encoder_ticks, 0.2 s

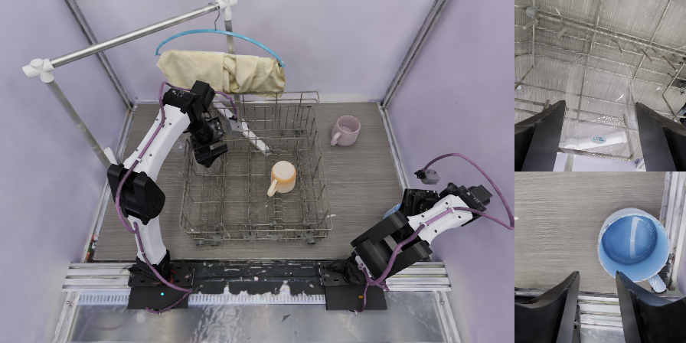R joints -63 72 56 -65 -32 -58, 155 -463 139, 53 11 -84, -1 -99 -14, 42. L joints -22 110 114 -84 14 52, 341 155 209, 6 -28 -96, -96 -27 2, 75. Camera -164 -9 970, 50 0 -87, -1 -100 -1
1327,2866,2683,1313,1683,1392,42,1799,3304,3349,1087,2208,2639,75

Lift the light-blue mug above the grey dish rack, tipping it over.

1345,2878,2643,1370,1684,1408,42,1809,3289,3280,1145,2222,2648,55
